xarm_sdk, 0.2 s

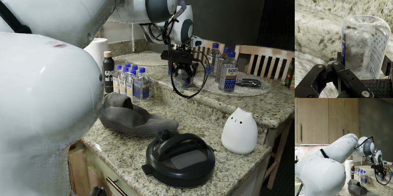R 821 143 151, 22 2 -98, -5 100 0, 62. Camera -95 -265 501, 76 51 -41, 56 -83 0
arm.set_servo_cartesian([820.9, 143.0, 151.1, 179.7, 12.6, -177.3])
arm.set_gripper_position(595)

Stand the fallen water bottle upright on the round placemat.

arm.set_servo_cartesian([830.5, 143.9, 148.0, 179.9, 13.8, -176.9])
arm.set_gripper_position(205)
